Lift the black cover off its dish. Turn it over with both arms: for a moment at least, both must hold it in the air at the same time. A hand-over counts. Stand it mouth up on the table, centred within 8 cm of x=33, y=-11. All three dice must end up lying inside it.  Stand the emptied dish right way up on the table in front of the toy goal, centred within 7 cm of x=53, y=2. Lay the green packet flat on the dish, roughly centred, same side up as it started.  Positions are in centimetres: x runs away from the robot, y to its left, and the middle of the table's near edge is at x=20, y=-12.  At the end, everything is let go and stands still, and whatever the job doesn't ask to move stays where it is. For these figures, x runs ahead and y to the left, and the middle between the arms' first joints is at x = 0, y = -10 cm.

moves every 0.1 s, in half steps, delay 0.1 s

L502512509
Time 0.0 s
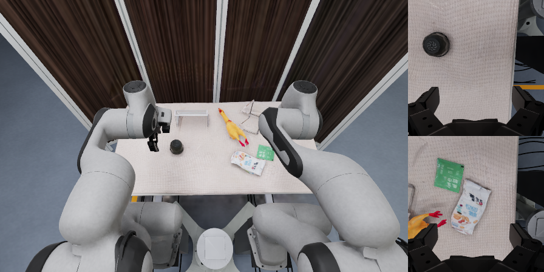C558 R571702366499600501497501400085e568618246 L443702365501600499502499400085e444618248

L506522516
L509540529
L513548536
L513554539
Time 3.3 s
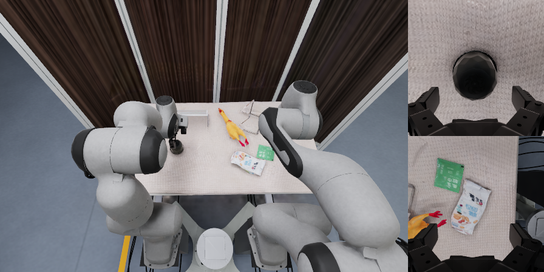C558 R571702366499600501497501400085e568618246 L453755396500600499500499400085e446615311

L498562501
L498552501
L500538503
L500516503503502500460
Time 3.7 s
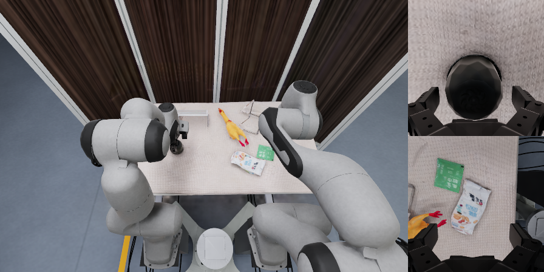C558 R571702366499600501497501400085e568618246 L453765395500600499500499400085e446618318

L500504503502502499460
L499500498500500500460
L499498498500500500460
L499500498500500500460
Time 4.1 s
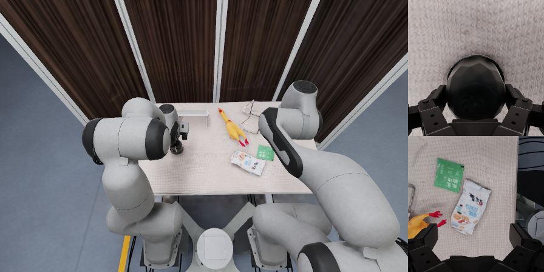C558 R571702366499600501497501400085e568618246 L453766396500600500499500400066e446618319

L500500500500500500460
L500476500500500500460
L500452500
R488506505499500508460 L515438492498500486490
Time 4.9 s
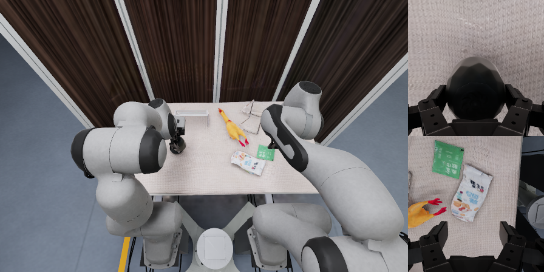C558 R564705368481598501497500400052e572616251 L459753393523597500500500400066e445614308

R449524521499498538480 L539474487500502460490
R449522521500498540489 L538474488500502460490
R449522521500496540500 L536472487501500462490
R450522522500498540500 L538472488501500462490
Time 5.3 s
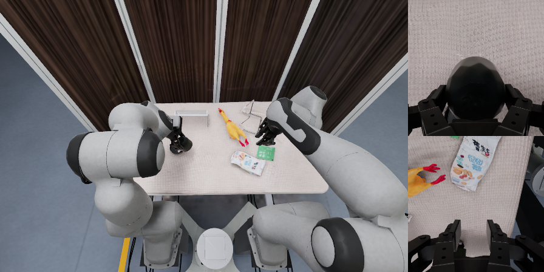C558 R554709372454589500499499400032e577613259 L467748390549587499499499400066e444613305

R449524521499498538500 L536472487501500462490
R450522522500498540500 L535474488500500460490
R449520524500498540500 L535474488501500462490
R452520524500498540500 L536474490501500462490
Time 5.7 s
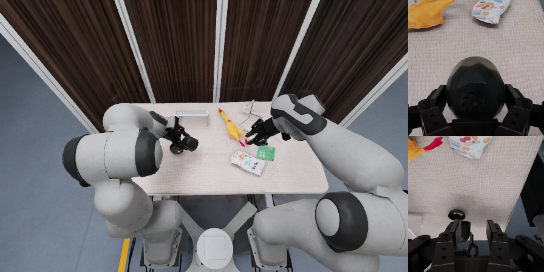C558 R543714376431572499501499400032e579611272 L475742387571571499499500400066e443613305

R452520524499498538500 L536474490500500463490
R452520524500498540500 L535474488500500460490
R452520524500498540500 L533476489501500462490
R452522524500498540500 L533476489501498462490
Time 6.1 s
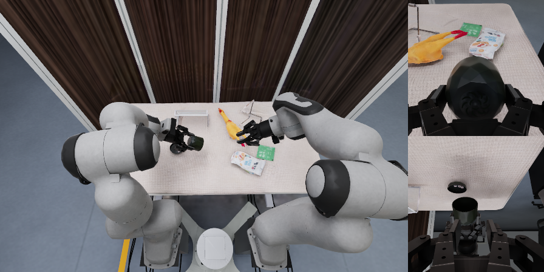C558 R533718379414550497502498400032e577611290 L482737384588548499499500400066e441614309

R452522524499498538500 L535474491500500463490
R452520524500498540500 L533472489501500462490
R456518523502498536500 L529476491501500465490
R473512515501500523500 L519486497499498477490
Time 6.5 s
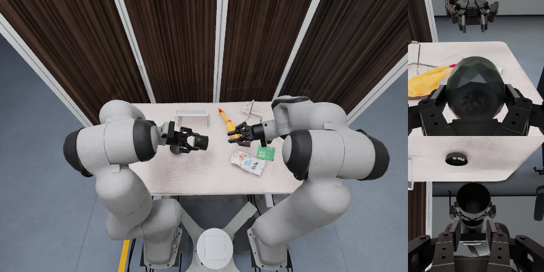C558 R524722383404528496504499400032e570614307 L489732381596527499499500400066e439616314

R479508513499500517500 L516488497500500482490
R479502513500500518500 L514486498501500483490
R479510513500498518500 L516488497500500482490
R482516510499498514500 L511494498501498486490
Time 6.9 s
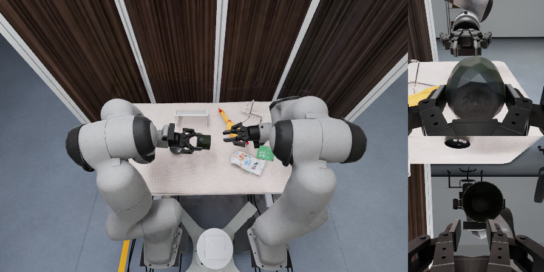C558 R519725385401513495505499400032e566619319 L493729380599512499499499400066e437618319

R488502508501500510500 L510492499502500490490
R491500508501500510500 L507492499501500492490
R490504506501500510500 L507492499499500490490
R487508506499500511500 L508494501501498489490
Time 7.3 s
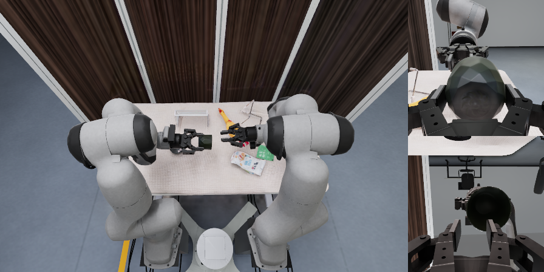C558 R517725386400506494505499400032e564622325 L494727379600506499499500400066e437619321

R487508506501500510500 L508496501499498490490
R494502505501500507500 L506496500500500494490
R498502504
hold
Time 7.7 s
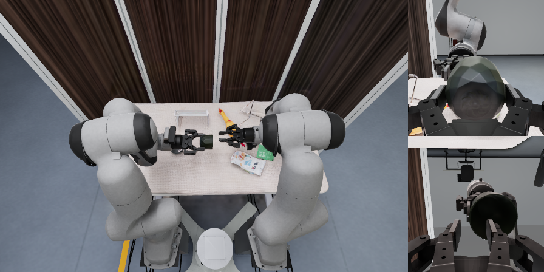C558 R515727387400501494506499400032e562625330 L496727379600501499499500400066e436621323

hold
hold
R486498502
R472498501
R453500501
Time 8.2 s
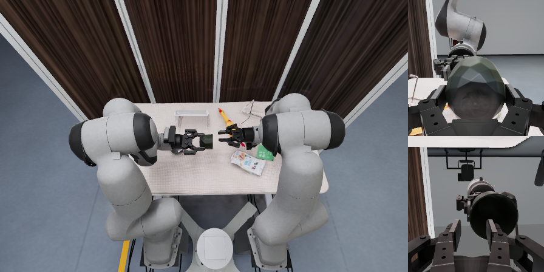C558 R512726387400500494506500400032e561625330 L496726379600501499499500400066e436621323

R445502501
R452502502
R463502503
R486500502500502500468
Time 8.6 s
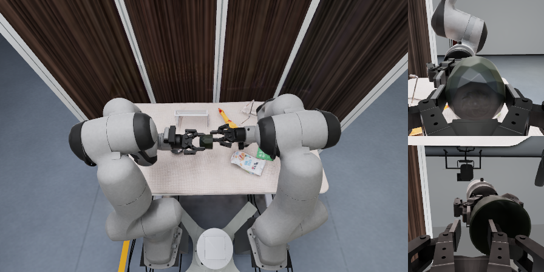C558 R502726387400500494506500400032e559625329 L496726379600500499499500400066e436621323

R496500501500500500468
R502500499499500498472
R500500500499500498482
R500500500500500500491
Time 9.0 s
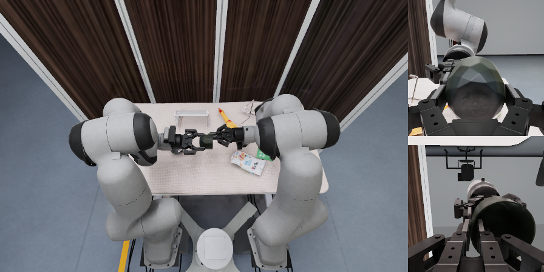C558 R502726388400500494506499400007e559625328 L496726379600500499499500400066e436621323

R500500500500500500495
R502502499500500500495
R502502499500500500495
R500500500
hold
L501498502500500500519
L501498502500500500519
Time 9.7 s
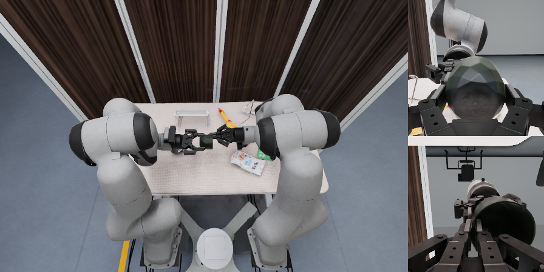C558 R502726388400500495505499400005e559625328 L496726379600500499499500400066e436621323

L500498500500500500519
L500498500500500500512
L486500499
L470500499
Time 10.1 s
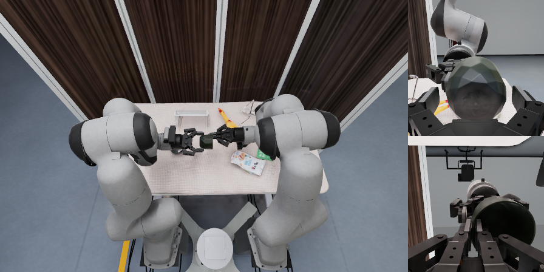C558 R502726388400500495505500400005e559624328 L495726379600500499499500400085e435621323

R506506498501500492495 L448500501
R512510495500500484495 L435502501
R519516494499500472495 L433512505498500504500
R522518492499500466495 L436520508499498508500
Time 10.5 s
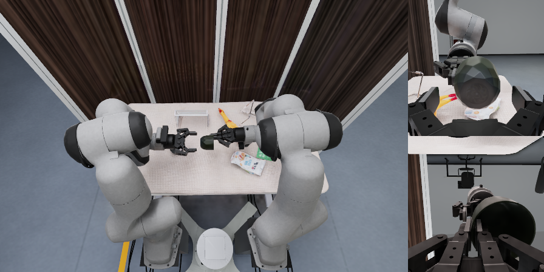C558 R504729387401511494506499400005e559622324 L483727380600502500500500400085e432621323

R518524490500500463495 L442528513501498513500
R511522485500500463495 L445534513499500514500
R505528485500500463495 L445540516498500515500
R501526486500500463495 L444540518500498516500
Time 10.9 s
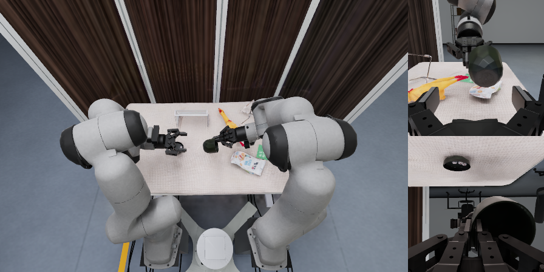C558 R507734385408538494505497400005e561617315 L471734383599512501501499400085e429623325

R498528486500500463495 L444538518500498516500
R500528484501500462495 L445538516500498516500
R500526484501500462495 L446540518498498515500
R502526485500502463495 L446540518498498515500
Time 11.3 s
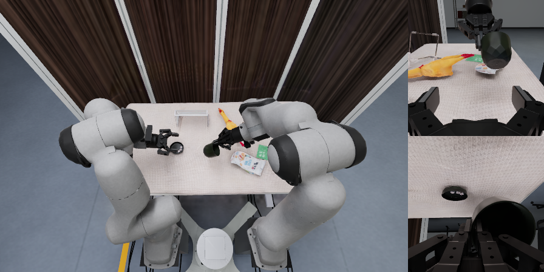C558 R507739383419558494505496400005e562614308 L460741386597522504504500400085e426625327

R502528487498502462495 L445538516499498517500
R502528485498500462496 L444538518499498517500
R501526486501500462496 L444538518500498516500
R504526486501500462496 L445540519500500516500
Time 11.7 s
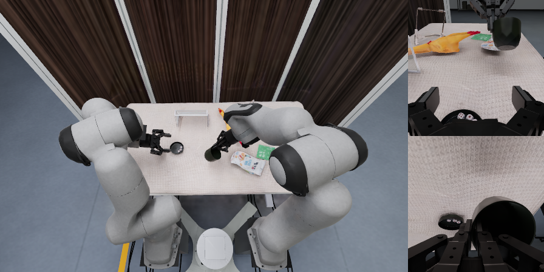C558 R507746380440580494503495400005e561613303 L447749390593535506506500400085e424628330

R504526486501500462496 L446542518499500517500
R502524487500500463496 L448542516499498517500
R504526489500502463496 L472550514499498511500
R505528488500502460496 L495558512499500508500
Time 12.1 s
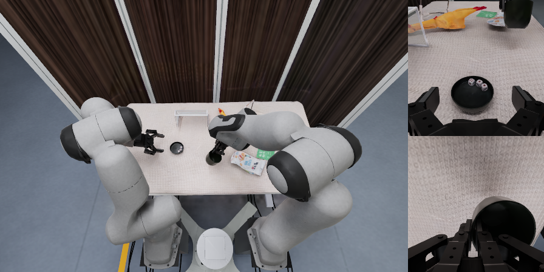C558 R508751377464593494502494400005e558613302 L437758393589545507508500400085e422631333

R505526488500500460496 L519552510
R502524487501500462496 L525536510
R505526493499500466496 L514512504
R503526495501500470496 L500504500
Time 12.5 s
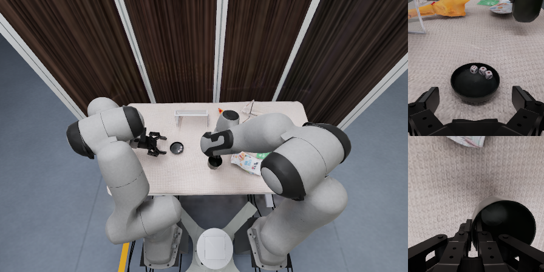C558 R508757374490599493500493400005e554614304 L441766395588547506507500400085e422635337

R503526497500500479496
R502524499502500487496
R501524502
R500526503
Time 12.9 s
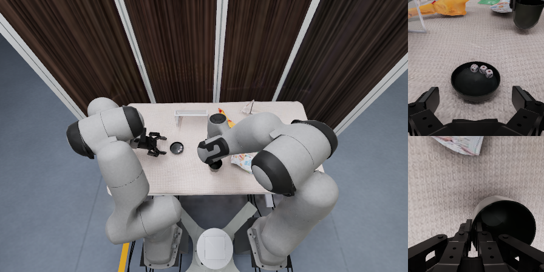C558 R509762373501600493500493400005e549616307 L440766395588547507508500400085e422635337

R498516501500500500523
R496504501500500500523
R497500500500500500521
R497500500500500500512
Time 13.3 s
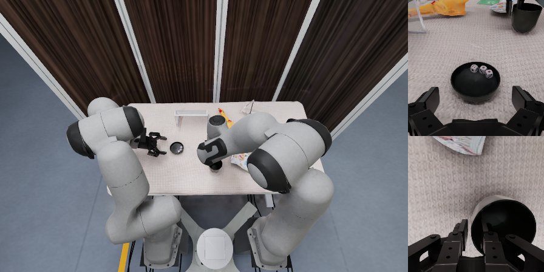C558 R509764373501600493499493400020e548617308 L440766395588547507508500400085e422635338

R500480500
R498464501
R500456500
R502476499
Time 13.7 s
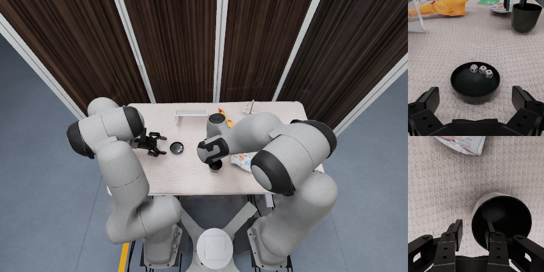C558 R508758374501600493500493400028e550616306 L440766395588547507508500400085e422635338

R502488499
R502486499
R500478500
R502480499
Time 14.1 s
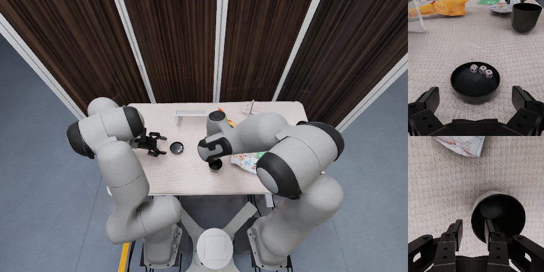C558 R509755374501600493500493400028e553614304 L440766395588547507508500400085e422635337

R502486499
R502486499
R500482500
R500486500
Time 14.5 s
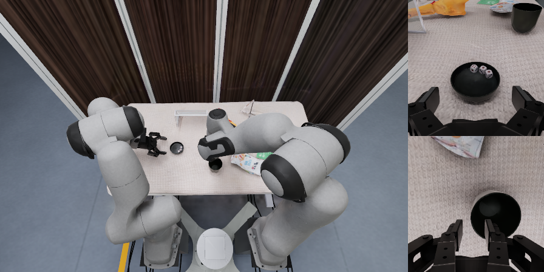C558 R509753374501600493500493400028e555613302 L440766395588547507508500400085e422635337

R500496500
hold
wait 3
R510488502 L514508501
R522478504 L527514503
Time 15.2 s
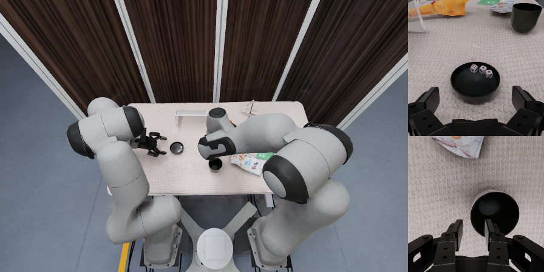C558 R509751374501600493500493400028e557613301 L441766395588547507508500400085e422635338

R541462507 L541524504
R549454508500502500500 L542528506
R555456511500504500540 L541528504
R557462511500506500540 L541526504
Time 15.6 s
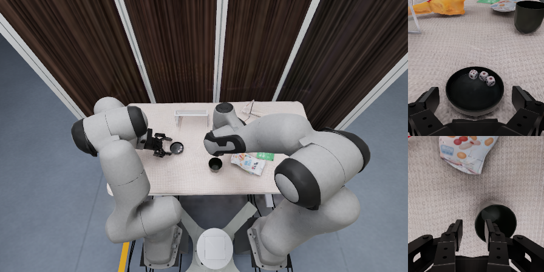C558 R518743376501600494497494400032e563611296 L450771395588547506507500400085e424636340

R564474516500510500540 L537522505
R565480517500512500531 L534520505
R565490520500514500522 L517512504500498500460
R564494521500516500513 L504504502500498500460
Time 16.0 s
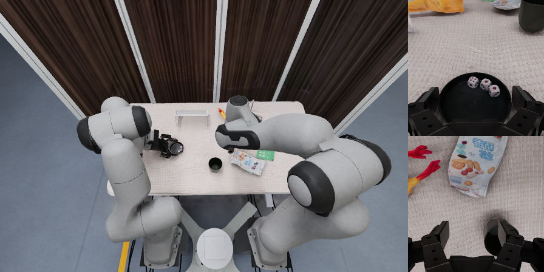C558 R530739379500600494489494401063e569610293 L456774396588547507508500400083e426638342

R564498521502518499500 L496500501501500502460
R565498523502518499500 L497502500501500502460
R564498521503518500500 L508478493498500501460
R565498523503518500500 L515454487
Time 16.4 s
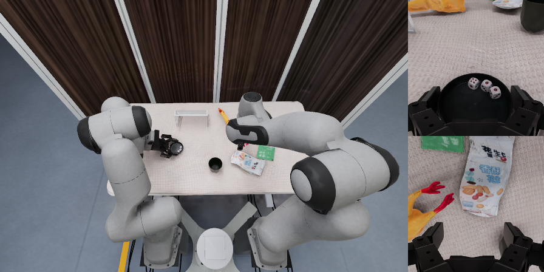C558 R543738384500600495476495403072e571610292 L456774396588547507508500400081e426637341

R558498521502514499500 L524434482
R547498517500512500500 L527436476500500503490
R539500517500512500500 L530446474498500504490
R550500520500516500500 L536456471499500508490
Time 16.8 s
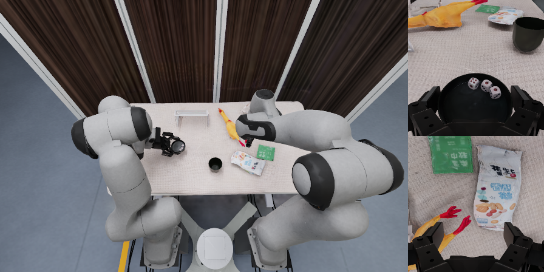C558 R556738389500600496464496407072e572610293 L462760391587548507508500400081e431627330

R559498522500518500500 L542458469499498511490
R568498526500518500500 L548470461498496513490
R564500524500518500500 L551476458498496513490
R561500524500518500500 L552482460499496514490
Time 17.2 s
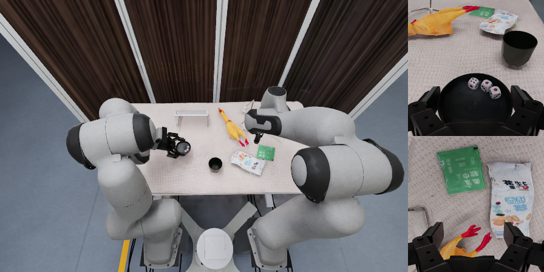C558 R569738393500600497452497413072e573611296 L471753384583555508510499400081e438618317

R562500525502518499500 L554482461498498515490
R565498526503518500500 L554486458497496518490
R562498525501518502500 L552490460499496520490
R562500525500518500500 L554500458499494523490
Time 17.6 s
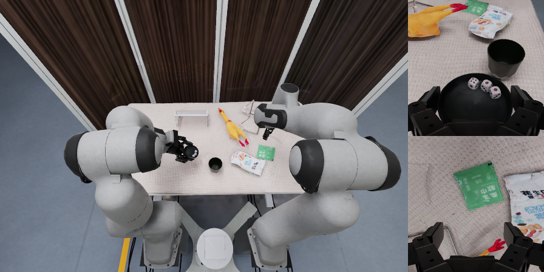C558 R583738398500600498440498420072e573612300 L482750375576565509512500401081e444613304

R563500527500518500500 L555506460497494524490
R562500525500518500500 L552510462497494524490
R557498522501516502500 L546510465497496521490
R536498514500510500500 L528504478499498514490
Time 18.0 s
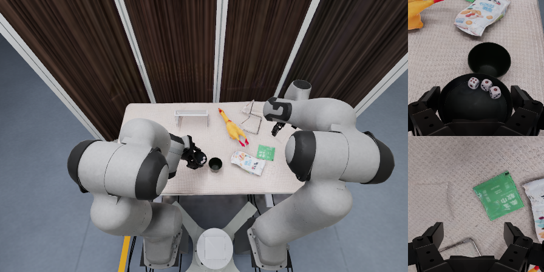C558 R596737403500600499429499429072e572613305 L493752366564577509515499401081e449611294

R526500512500508500500 L518502490499498508490
R525500510500508500500 L510502494500496506490
R533500514501508502500 L513504491498498507490
R525500510500506503500 L515502490500500506490
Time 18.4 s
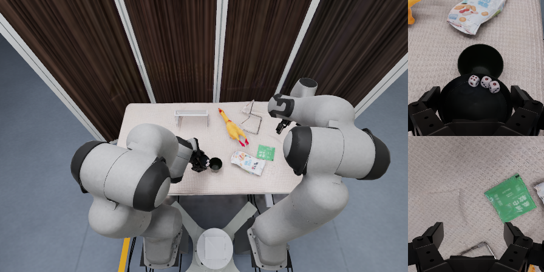C558 R602737406501600499425500434072e572614308 L496753364559580509516499401081e451610292

R514500507 L509498498501500504490
R511500506500502500500
R512500505500504500500
R514500504
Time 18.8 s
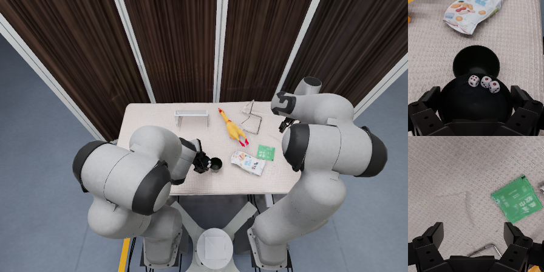C558 R605737407500600499424500436072e572615310 L497753363558581509516500401081e451610291

R512500508500504500500
R512498508501504502500
R508500503
hold
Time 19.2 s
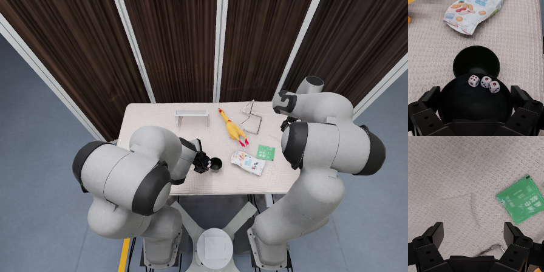C558 R607737408500600499422500437072e572615311 L497753363558581510516500401081e451610291

hold
hold
hold
hold
hold
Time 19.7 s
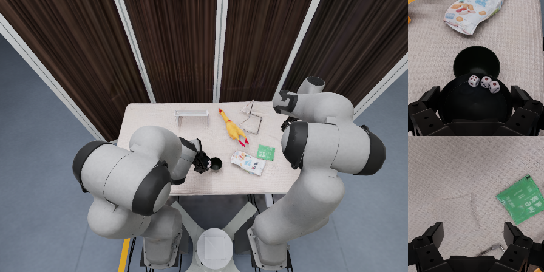C558 R608737408500600499422500437072e572615311 L497753363558581510516500401081e452610291

L503500500498500507490
L506500500498500515490
L511500501495500528490
L513500499494500532490
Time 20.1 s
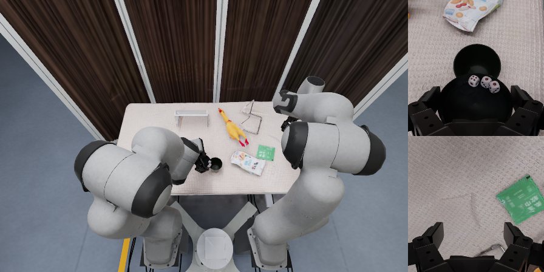C558 R607737408500600499422500437072e572615311 L498753363549587509517500401081e453610290

L513500499493500535490
L510502499492500536490
L508504501493500538490
L508504503492500539490
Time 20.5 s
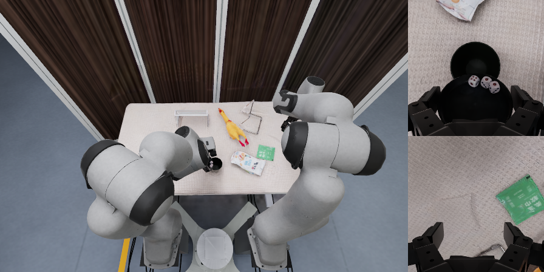C558 R607737408500600499422500437072e572615311 L501753363526597504516500401081e455611289

L510504505493500538490
L511506504492500539490
L512506505495500539490
L512506508493500538490
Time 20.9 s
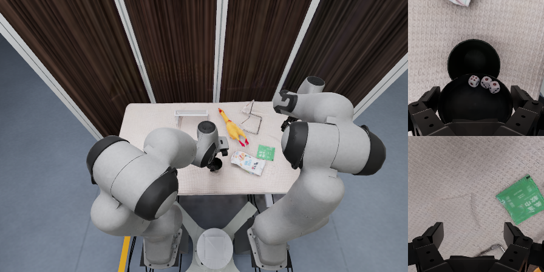C558 R607737408500600499422500437072e572615311 L503754363499600500516500401081e456612294

L511506506493500538490
L511506506493500538490
L514506507495500537490
L512506505493500538490
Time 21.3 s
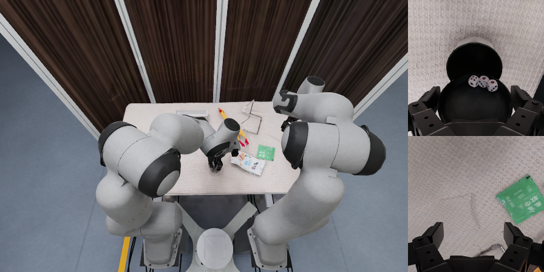C558 R607737408500600499422500437072e572615311 L505754364476597496516500401081e458614306

L512506505493500538490
L512506508495500539490
L509506508496500538490
L509504508495500537490
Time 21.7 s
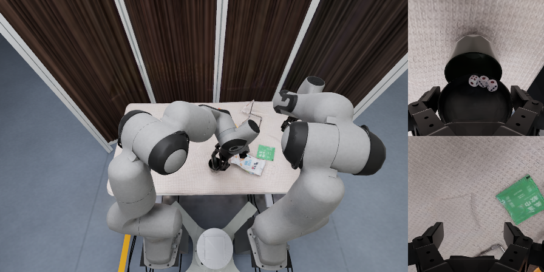C558 R607737408500600499422500437072e572615311 L508755364448585491516500401081e464623322

L509504508495500537490
L508502509493500538490
L508504506493500538490
L508502506495500537490
